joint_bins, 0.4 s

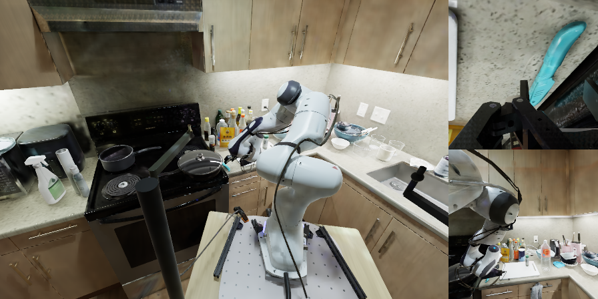R joints -21 53 39 -126 -6 195 -39, 571 274 57, 33 51 -80, -74 67 12, 56. Camera -523 156 811, 85 12 -52, 13 -99 0

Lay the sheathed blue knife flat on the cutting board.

135 137 125 138 129 129 127 163
